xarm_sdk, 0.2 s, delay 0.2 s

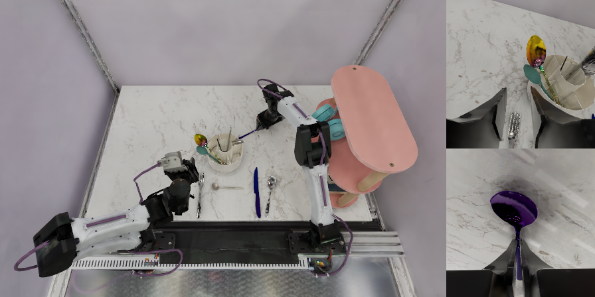R 508 -140 15, 23 5 -97, -85 -48 -23, 5. L 249 154 184, 99 2 -11, 5 -97 25, 27. Camera -144 24 956, 50 1 -87, 0 -100 -1
right.set_servo_cartesian([508.3, -140.3, 14.6, -166.8, -4.2, -61.4])
right.set_gripper_position(50)
left.set_servo_cartesian([248.8, 154.4, 184.1, 113.7, -73.9, 68.3])
left.set_gripper_position(267)

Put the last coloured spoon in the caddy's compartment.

right.set_servo_cartesian([504.6, -136.1, 50.0, -167.5, -5.2, -61.0])
right.set_gripper_position(0)
left.set_servo_cartesian([232.4, 240.9, 182.9, 168.8, -75.3, 14.2])
